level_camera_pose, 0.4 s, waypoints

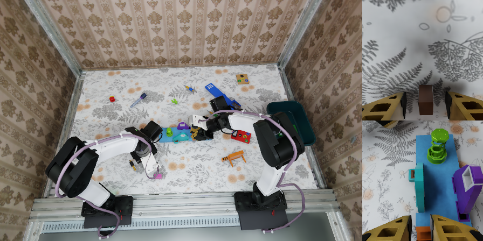R 32 875 427, -77 64 -3, -3 1 100, 19. L -184 920 346, -8 99 14, -84 1 -54, 38. Camera 939, -2 87 49, 100 2 0
R508719357423564497497501600019 L454730337492599514416501446038

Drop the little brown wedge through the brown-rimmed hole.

L454730336492599514416501445000
